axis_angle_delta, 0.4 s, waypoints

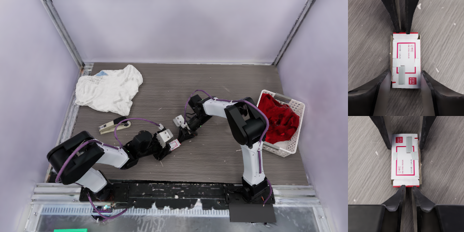R 246 -14 19, -45 73 -52, 86 51 -3, 11. L 207 43 21, 44 -74 -51, -86 -51 0, 40. Camera -166 -1 948, 50 2 -86, 1 -100 -1

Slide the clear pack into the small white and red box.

right position: -0.8 0.6 0.3; rotation: 0.81 -0.32 0.49 1.0; gripper: 1.0
left position: 0.0 0.0 0.0; rotation: -0.69 -0.71 0.13 0.1; gripper: 3.8
